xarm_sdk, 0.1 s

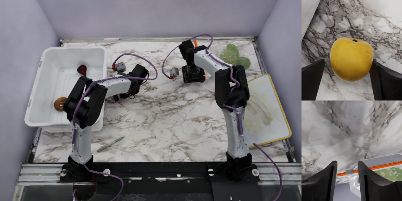R 465 -216 45, 20 -15 -97, 98 10 19, 37. L 387 176 28, 53 44 -72, 52 -85 -14, 74. Camera -195 16 970, 50 2 -87, 0 -100 -2
right.set_servo_cartesian([464.6, -215.7, 45.2, 168.8, 9.8, 93.9])
right.set_gripper_position(343)
left.set_servo_cartesian([387.1, 176.2, 27.9, -169.1, -42.5, 24.0])
left.set_gripper_position(690)

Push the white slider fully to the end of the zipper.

right.set_servo_cartesian([464.4, -215.8, 48.6, 168.4, 9.8, 93.9])
right.set_gripper_position(351)
left.set_servo_cartesian([387.1, 176.4, 27.8, -169.2, -42.5, 24.1])
left.set_gripper_position(693)
